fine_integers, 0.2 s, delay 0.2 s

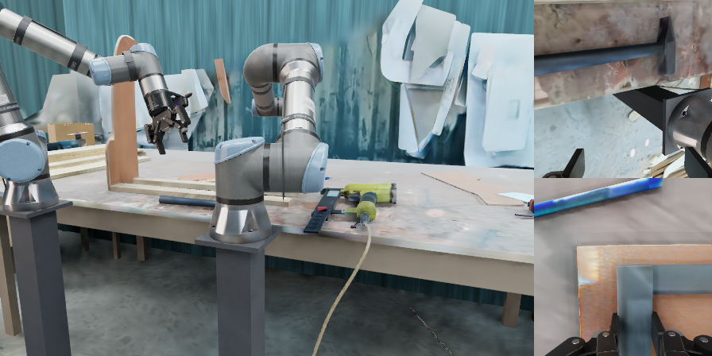R 803 -253 31, 0 0 -100, -48 88 0, 31. L 125 -89 189, -16 -42 -89, -5 -90 43, 88. Camera -825 -745 328, 91 35 -20, 36 -93 0
80284,-25328,3074,7775,-30380,41,3136,12500,-8897,18948,26874,-1107,-2013,8760

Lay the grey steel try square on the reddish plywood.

80307,-25322,2987,7769,-30385,38,4964,12523,-8911,18966,26882,-1108,-2028,8760
